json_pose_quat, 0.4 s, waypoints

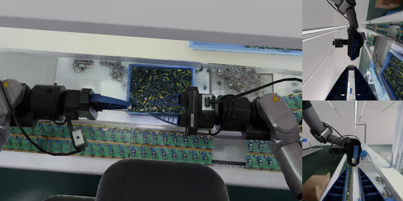R 291 -11 212, -4 100 8, 100 4 0, 21. L 296 60 213, 0 -100 6, -10 -6 -99, 12. Camera 129 -16 1127, 20 2 -98, 8 -100 0
{"right": {"position": [0.291, -0.011, 0.212], "rotation": [0.531, -0.470, -0.487, -0.509], "gripper": 0.021}, "left": {"position": [0.296, 0.060, 0.213], "rotation": [0.035, 0.036, -0.685, 0.726], "gripper": 0.012}}

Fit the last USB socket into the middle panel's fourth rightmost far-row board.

{"right": {"position": [0.293, -0.005, 0.215], "rotation": [0.542, -0.452, -0.456, -0.541], "gripper": 0.022}, "left": {"position": [0.296, 0.045, 0.217], "rotation": [0.000, 0.000, -0.643, 0.766], "gripper": 0.008}}
